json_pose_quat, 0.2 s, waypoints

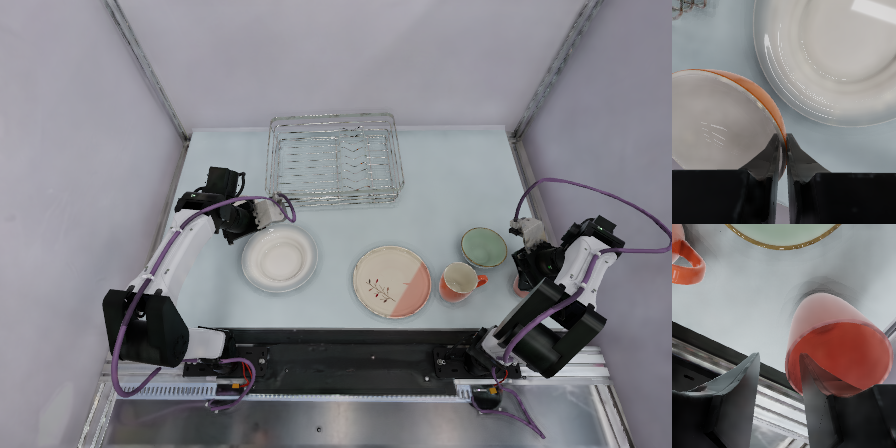R 173 -430 105, 30 21 -93, 50 -86 -3, 34. L 292 266 145, 36 -25 -90, -91 -30 -27, 5. Camera -176 11 955, 52 2 -86, 1 -100 -2
{"right": {"position": [0.173, -0.430, 0.105], "rotation": [0.063, -0.950, -0.253, -0.174], "gripper": 0.034}, "left": {"position": [0.292, 0.266, 0.145], "rotation": [0.007, -0.775, 0.590, -0.224], "gripper": 0.005}}

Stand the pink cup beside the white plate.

{"right": {"position": [0.178, -0.434, 0.105], "rotation": [0.047, -0.948, -0.257, -0.183], "gripper": 0.033}, "left": {"position": [0.275, 0.238, 0.149], "rotation": [0.026, -0.784, 0.577, -0.228], "gripper": 0.000}}
